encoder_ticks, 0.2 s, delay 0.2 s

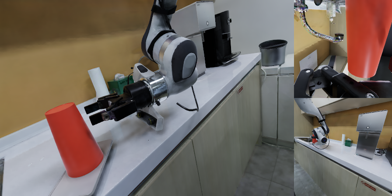R joints 15 23 -4 -128 115 100 -156, 547 345 130, 24 97 2, -97 24 -2, 84. Camera 188 443 241, 74 -60 -30, -67 -70 -25
2222,2313,2008,587,3351,3187,274,84

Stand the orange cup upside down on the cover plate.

2207,2235,1988,525,3305,3181,309,84
